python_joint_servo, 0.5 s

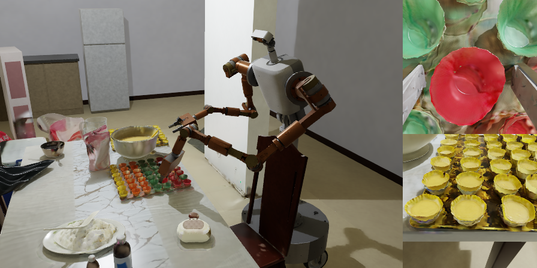R joints 94 -88 -65 -117 22 32 -7, 431 -464 85, 93 -1 -36, -1 -100 2, 84. L joints 14 89 -55 -65 -30 79 -8, 640 108 39, 31 -29 -91, -67 -74 0, 50. Camera 1016 1677 857, -32 -88 -34, -94 34 0
right.servo_j([1.637, -1.535, -1.132, -2.047, 0.386, 0.557, -0.124])
right.gripper.move(0.084)
left.servo_j([0.252, 1.555, -0.968, -1.138, -0.527, 1.384, -0.142])
left.gripper.move(0.050)

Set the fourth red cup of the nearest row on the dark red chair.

right.servo_j([1.633, -1.531, -1.132, -2.045, 0.391, 0.551, -0.123])
right.gripper.move(0.083)
left.servo_j([0.231, 1.575, -0.965, -1.218, -0.523, 1.478, -0.199])
